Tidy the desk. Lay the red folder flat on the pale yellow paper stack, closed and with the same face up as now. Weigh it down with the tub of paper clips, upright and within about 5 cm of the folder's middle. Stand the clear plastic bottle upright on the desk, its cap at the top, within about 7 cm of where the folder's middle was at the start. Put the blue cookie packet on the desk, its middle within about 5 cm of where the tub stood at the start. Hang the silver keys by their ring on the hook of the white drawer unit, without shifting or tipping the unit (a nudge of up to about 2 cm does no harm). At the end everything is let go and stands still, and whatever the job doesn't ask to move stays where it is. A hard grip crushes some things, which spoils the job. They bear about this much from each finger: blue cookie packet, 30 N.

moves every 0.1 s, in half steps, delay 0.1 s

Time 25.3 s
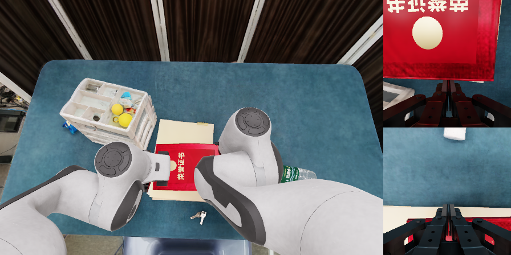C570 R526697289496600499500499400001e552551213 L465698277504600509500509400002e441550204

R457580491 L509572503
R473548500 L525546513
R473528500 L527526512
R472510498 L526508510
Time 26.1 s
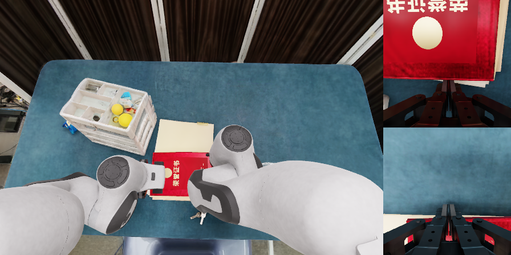C570 R524711288496600500500500400001e548557226 L463711276503600509500509400002e442554219

R473498496 L526496508
R473500496 L526496508
R473500496 L526496508
R473500496 L526496508
R473500496 L526496508
R482498497 L514492506
R489496499 L501490504
R503490501 L492476501
R514488504 L484468497
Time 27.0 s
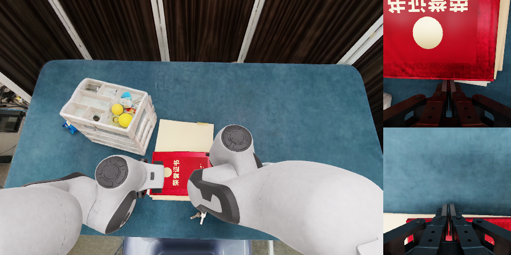C570 R524709289495600500500500400001e549556224 L462708277505599511500511401002e441552213

R518470503 L484440495
R513456500 L484420495
R491436492 L455428498496490499540
R482430489 L424454499494478500540
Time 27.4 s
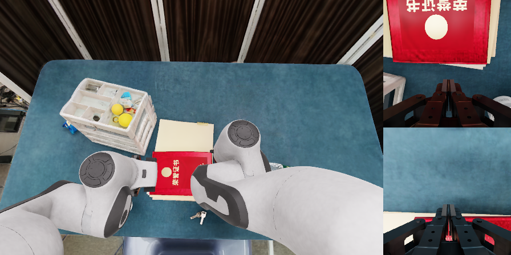C570 R526701289495600500500500400001e551553218 L458695277504599510503510401005e440549202

R453448477499500498540 L385482508492472501540
R431468470499502498540 L375486511492470501540
R412488461499500498540 L375482511490470501540
R412490461499500498540 L375482511490470503537
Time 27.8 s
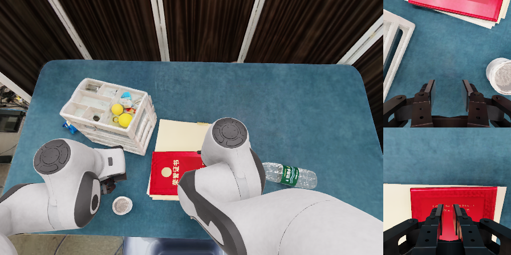C570 R510693282496600500500500400026e550550208 L429691279502600504529503404047e436547195

R412486463499500496540 L375482511492470502528
R411484464501500496540 L375484511492470502518
R409488464501500496540 L377488515490468501509
R411492464501500497533 L378488518490466501500
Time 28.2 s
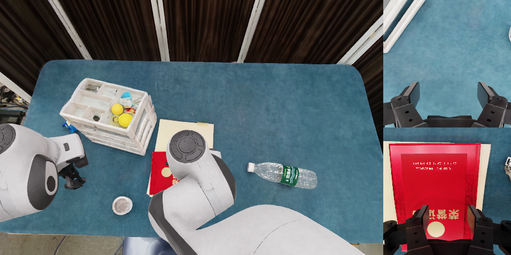C570 R493690275498600500501500400055e546550207 L406688281501600499548499412070e431548198

R409496464499502498525 L381488534488464502500
R409498464499502496516 L383490542488460502500
R409500464499500496508 L399496571490468501500
R407502465 L411502588492476501500
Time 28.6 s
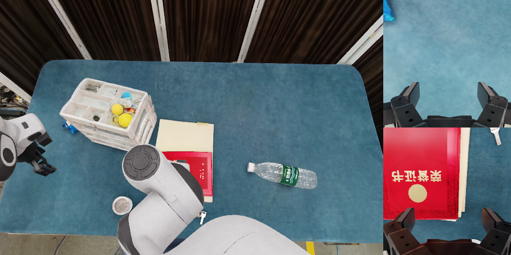C570 R471689266500600499500499400080e540552209 L380686292501600492572494431070e422553213

R411506464 L445510608494482500500
R411510464 L470514621494486500500
R416512466 L505524625496488499500
R423512470 L521530624496488499500
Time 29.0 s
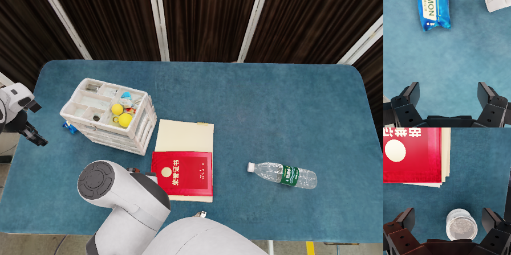C570 R453691258500600499500499400080e534555213 L375690317501599489579492439070e415564230

R440510477 L541542607498492501500
R452510482 L554548596
R470508491 L559548567
R481506494 L551542549
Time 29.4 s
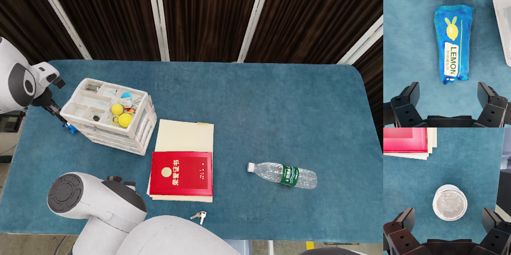C570 R445693254500600499500499400080e529558215 L386699333501599488580492441070e415573242

R494502500 L531526526
L521516519
L507506508
hold
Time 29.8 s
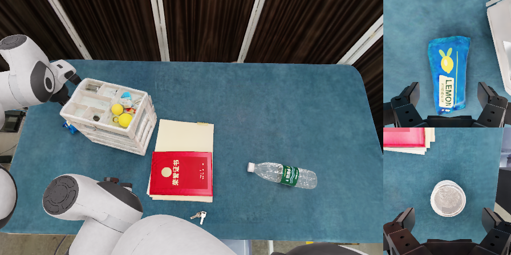C570 R444693254500600499500499400080e528558216 L391703337501599488580492441070e416577246

hold
hold
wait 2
R498514501
R497528499
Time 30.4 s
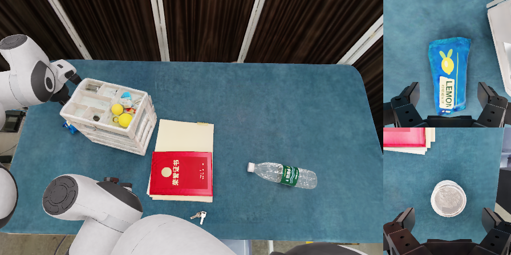C570 R444694254500600499500499400080e527559217 L390703337501599488580492441070e416578247

R497554499
R498570501
R498564501
R496548501
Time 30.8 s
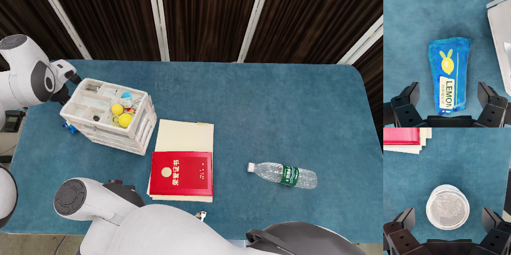C570 R444707254500600499500499400080e523564221 L390703337501599488580492441070e416578247

R496524501
R499518503
R499510503
R498504501
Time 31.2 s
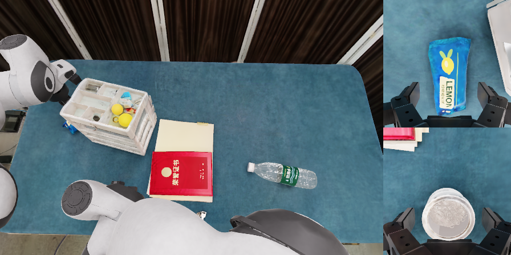C570 R444711254500600499500499400080e520567223 L390703337501599488580492441070e416578247

hold
hold
hold
hold
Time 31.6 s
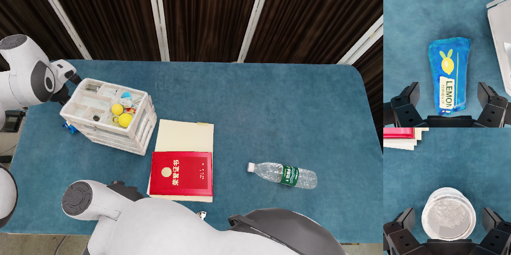C570 R444711254500600499500499400080e519567223 L390703337501599488580492441070e416578247

R500500500502500499460
R500502500502500499460
R502502499500500500460
R500500500500500500460
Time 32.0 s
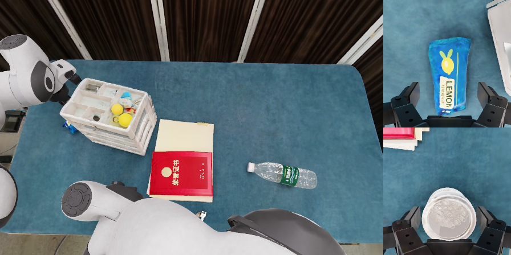C570 R444711254501600500500500400057e519567223 L390703337501599488580492441070e416578247

R500500500500500500460
R500500500500500500460
R500484500500500500460
R500470500500500500460
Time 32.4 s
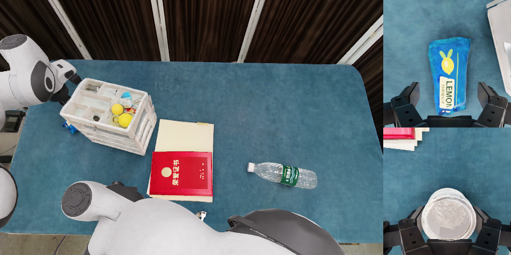C570 R444711254500600500500500400054e521565222 L390703337501599488580492441070e416578247

R509438503
R517422507
R553440527
R581472541
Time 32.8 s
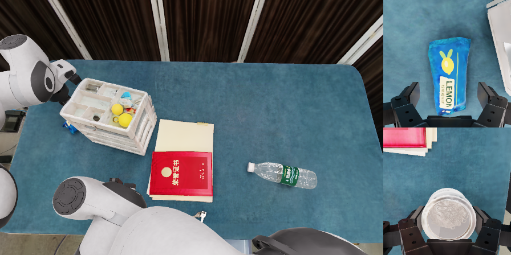C570 R447697257501600501500501400054e527560218 L390703337501599488580492441070e416578247

R604502557
R606502562
R606496560
R607496558
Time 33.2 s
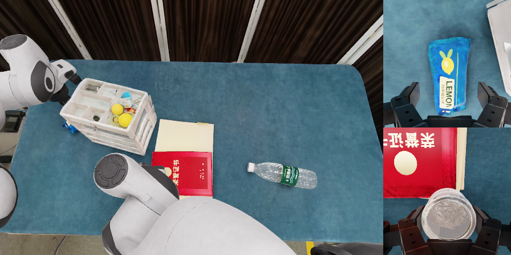C570 R470697270501600500500500400054e536556217 L390703337501599488580492441070e416578247

R603500557
R600502556
R572520542
R549538528
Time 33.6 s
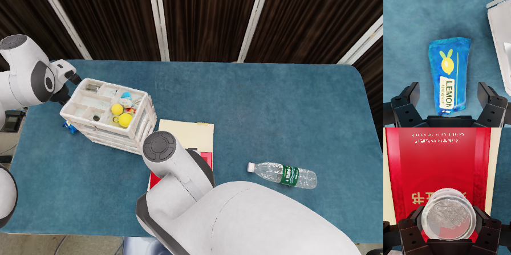C570 R491698282501600500499500400054e541555218 L390703337501599488580492441070e416578247

R516546512
R504540505
R499522503
R496514501
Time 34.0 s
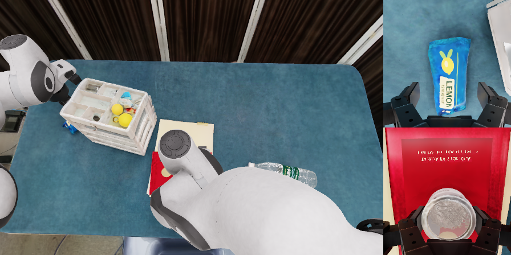C570 R493707283500600500500500400054e541557224 L390703337501599488580492441070e416578247

R499506503
hold
hold
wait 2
R498500501500500500531
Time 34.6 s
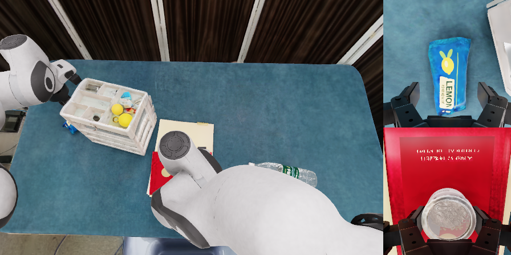C570 R493707283500600500500500400054e540558225 L390703337501599488580492441070e416578247

R500498500500500500531
R500498500500500500531
R500498500500500500523
R500484500500500500514
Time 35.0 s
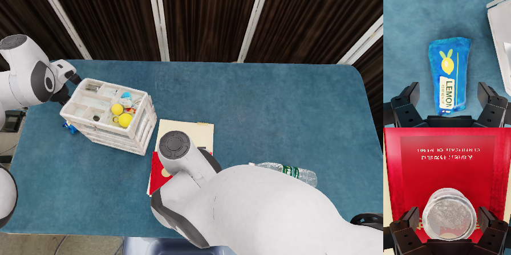C570 R493707283500600500500500400079e541557223 L390703337501599488580492441070e416578247

R500470500500500500506
R508432498
R516408497
R556422497498504494500
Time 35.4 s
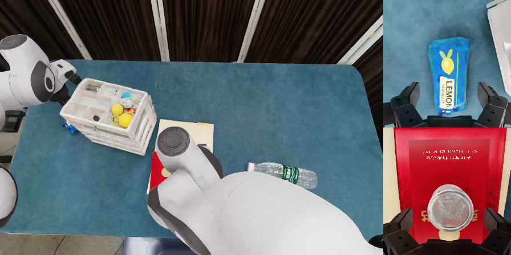C570 R494695284501600501500501400085e544554217 L390703337501599488580492441070e416578247

R587454497496508489500
R620494499497508484500
R628500505499508484500
R631500502499510484500
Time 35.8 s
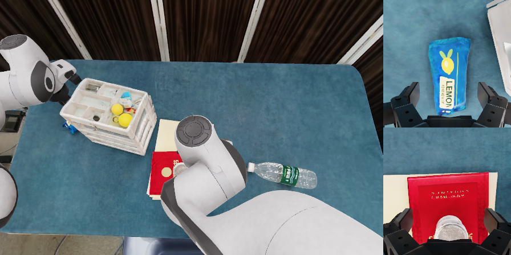C570 R517689284511599498493499400085e550550207 L390703337501599488580492441070e416578247

R629500502499510484500
R631500502499510484500
R631500502499510484500
R627500503499510484500
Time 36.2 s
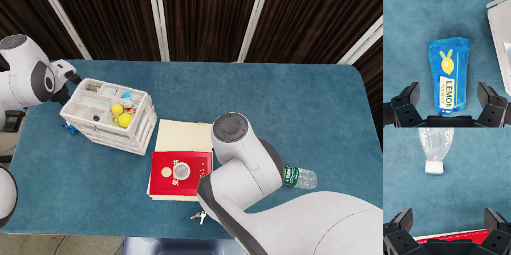C570 R544689285522597495485499401085e555549205 L390703337501599488580492441070e416578247

R625500502499508484500
R604500502498506486500
R587500501499506490500
R553500502500504494500
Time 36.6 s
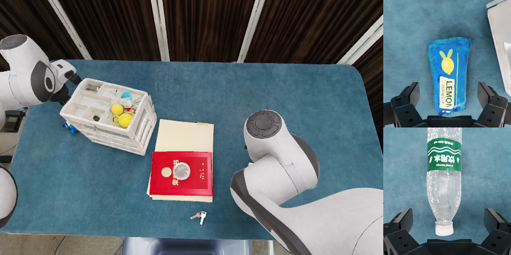C570 R569689285532594493479500402085e559549205 L390703337501599488580492441070e416578247

R534502502501502496500
R513502500
hold
hold
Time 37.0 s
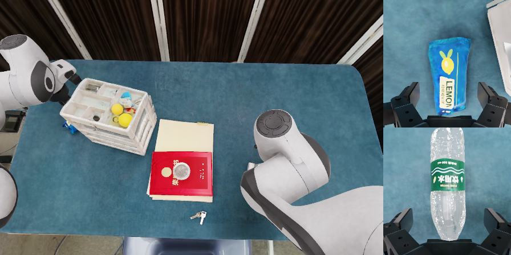C570 R571689285533594493478500402085e560549206 L390703337501599488580492441070e416578247

hold
R504516499
R510532497
R520564496
R528580495
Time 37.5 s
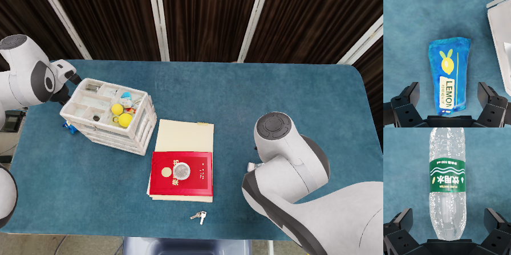C570 R573695284533594492478500402085e560550211 L390703337501599488580492441070e416578247

R527574498
R519554500
R509528503
R506522500
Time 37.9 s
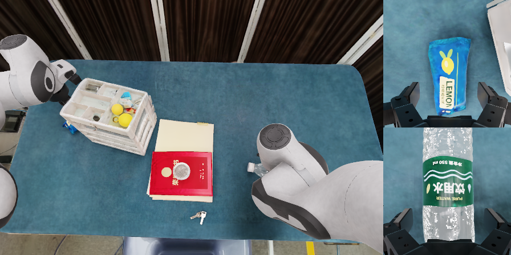C570 R578708284533594492478500402085e562554222 L390703337501599488580492441070e416578247

R504512501
R503504501
hold
hold
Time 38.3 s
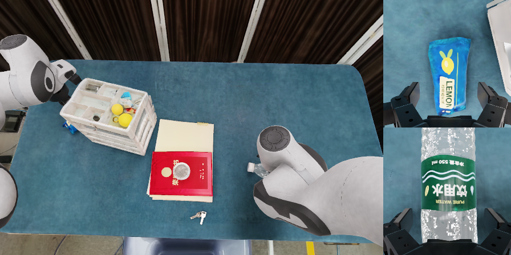C570 R578709284533594493478500402085e562555224 L390703337501599488580492441070e416578247

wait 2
R500500500500500500460
R502502499500500500460
R502502499500500500460
R500502500500500500460
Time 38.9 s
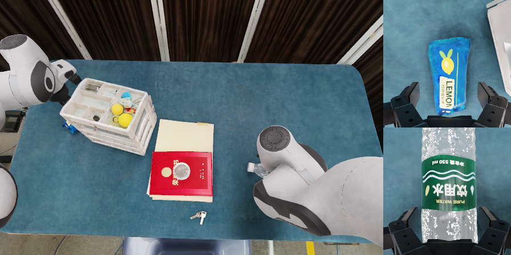C570 R578709284533594493478500402063e562555224 L390703337501599488580492441070e416578247

R500502500500500500460
R500502500500500500460
R500486500500500500460
R500470500500500500460
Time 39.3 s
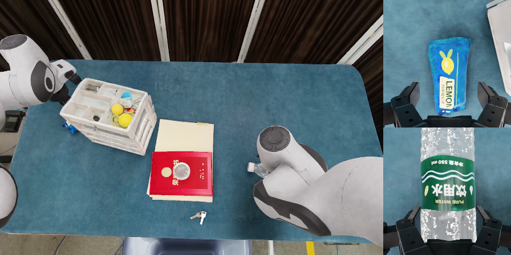C570 R578709284533594493478500402061e562554221 L390703337501599488580492441070e416578247

R499436503
R496412506
R492418513501500508490
R489438518502502518490
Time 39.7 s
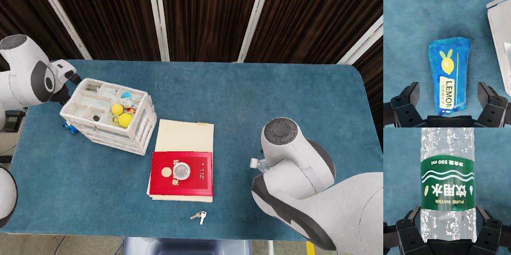C570 R577693286532594494478501402061e561550211 L390703337501599488580492441070e416578247

R481450533505502542490
R479446545510500556490
R484456535509500541490
R479466538509500541490
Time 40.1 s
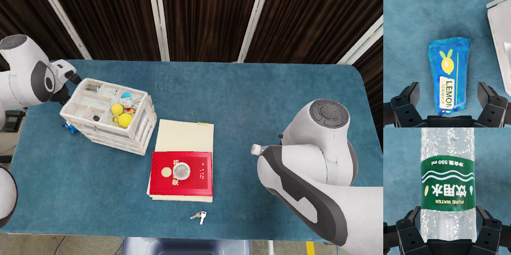C570 R575683293503600499477500403061e562548204 L390703337501599488580492441070e416578247

R478484528505500528490
R475466554511500547490
R474468557510500549490
R465466572514500556490
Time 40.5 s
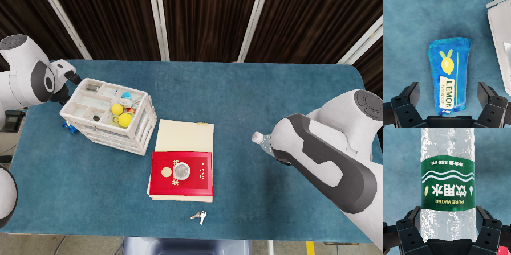C570 R569678302474596506476500403061e563549206 L390703337501599488580492441070e416578247

R471482566510500551490
R471488560513500553490
R472490568515500560490
R470488575517502566490
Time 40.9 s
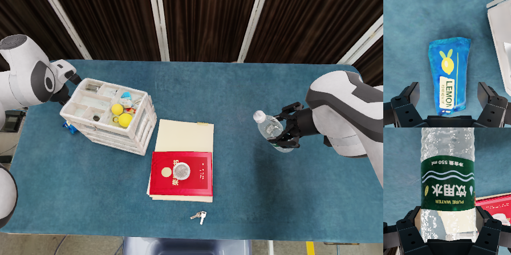C570 R562674317434574515475498403061e567555222 L390703337501599488580492441070e416578247

R467496580515500565490
R470502575515500558490
R479510557512500542490
R486518540509502529490
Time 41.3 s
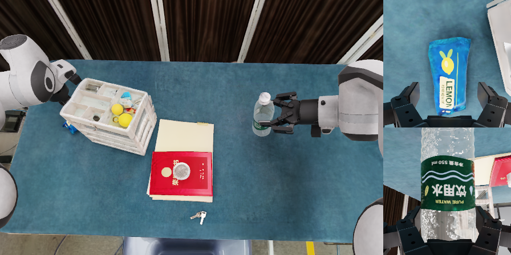C570 R557677329412544520476496403061e573565237 L390703337501599488580492441070e416578247

R492530520504500511490
R495540510
R500532506
R500516506
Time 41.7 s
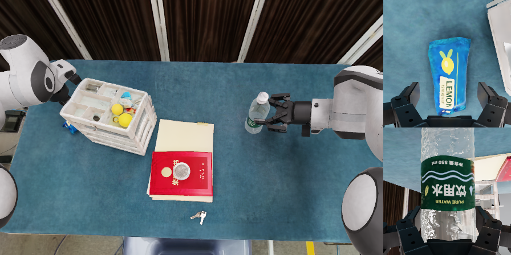C570 R556684331411541520476496403061e575571243 L390703337501599488580492441070e416578247

R500504506
R499506504
R499506503
R499504503
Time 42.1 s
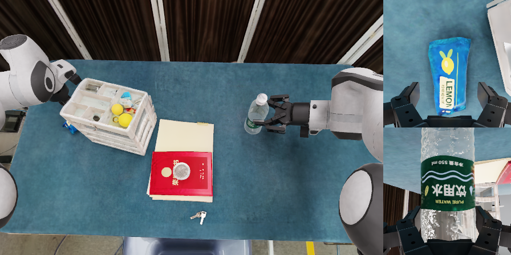C570 R556685331411541520476496403061e576572244 L390703337501599488580492441070e416578247

R499504503
R499504503
R499504503
R499504503
R499504503
R499504503
R501502502502502499524
R501502502502502499524
R501502502502502499524
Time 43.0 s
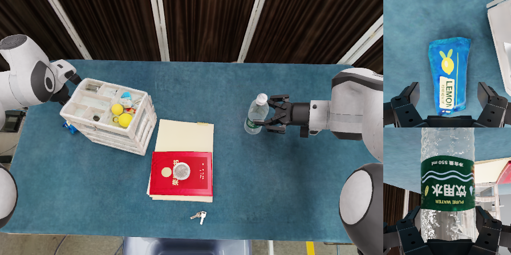C570 R556685331411541521475496403072e576572244 L390703337501599488580492441070e416578247

R499498503503500501517
R501496504503500501509
hold
R512494498
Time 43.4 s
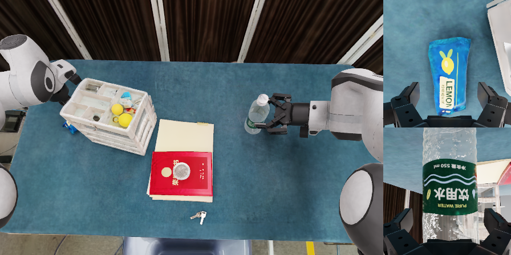C570 R557685331411541521475497403085e576572244 L390703337501599488580492441070e416578247

R522490495
R546476487
R562466484
R574450480
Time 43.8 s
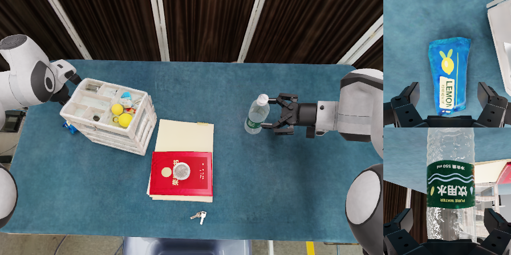C570 R567680329411540522475497403085e579570242 L390703337501599488580492441070e416578247

R574442480
R565444481
R556450484
R534470489
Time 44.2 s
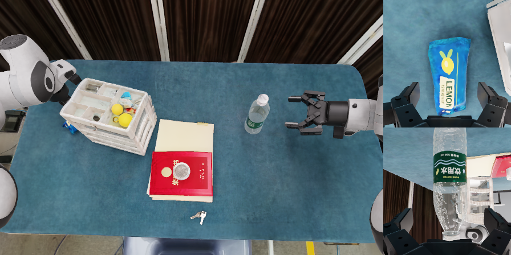C570 R579670326411540522475498403085e582568238 L390703337501599488580492441070e416578247

R521482493
R508492498
R501496497
hold
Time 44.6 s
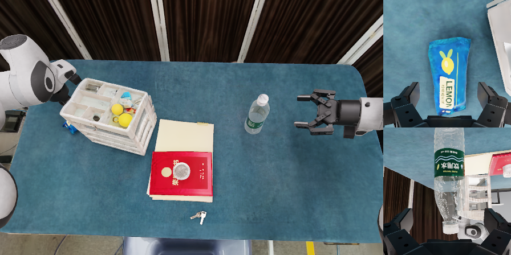C570 R582668325411540522475497403085e583567237 L390703337501599488580492441070e416578247

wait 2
L501506497
L501512497
L499510498
L500510500
L499510498500498500500
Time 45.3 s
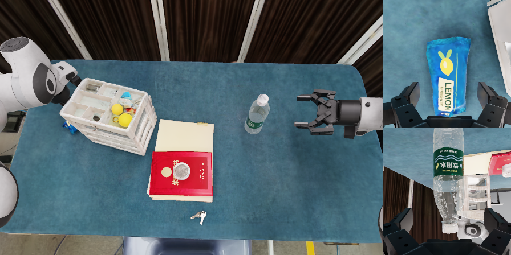C570 R582668325411540521475497403085e583567237 L391704337501599488580492441070e416578247

L499510498
L499512498
L500512500
L499512498
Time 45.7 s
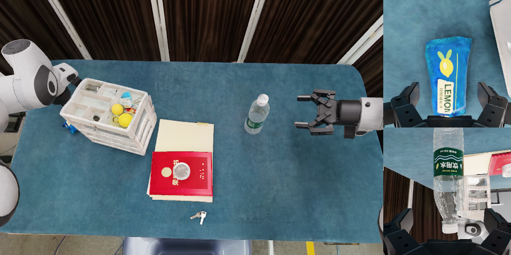C570 R582668325411540521475497403085e583567237 L391707336502599488581492441070e416579248

L499514498
L499512498
L500510500
L499512498
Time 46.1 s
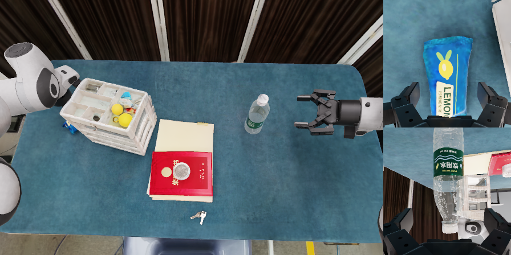C570 R582668325411540521475497403085e583567237 L391709336502599488581492441070e416580248

L499512498499498498500
L499510498
L498510501
L500510500
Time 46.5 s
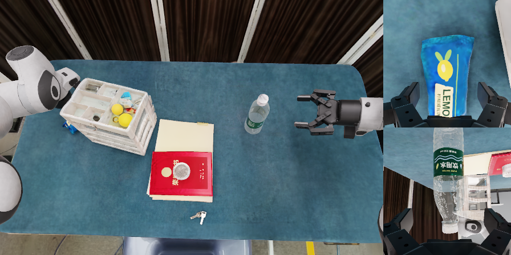C570 R582668325411540521475497403085e583567237 L391711335502599488581491442070e415581249

L500510500
L501506502
hold
hold
